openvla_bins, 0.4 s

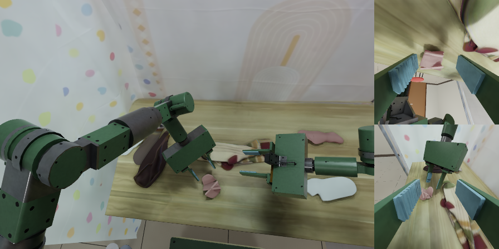R 170 109 632, -80 6 60, 23 -89 40, 55. L 58 158 760, 45 70 56, 81 -58 8, 63. Camera 817, -12 -44 -89

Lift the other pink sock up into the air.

128 128 128 128 128 128 162 127 128 129 126 134 132 186
